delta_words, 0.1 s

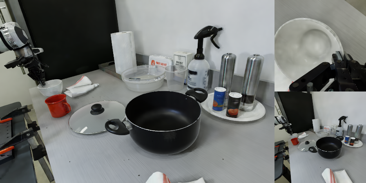R -588 322 878, 20 98 -7, -92 21 34, 6. Camera 390, -4 43 90, 100 10 0

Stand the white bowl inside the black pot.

R left 1 up 7 near 1 close 6
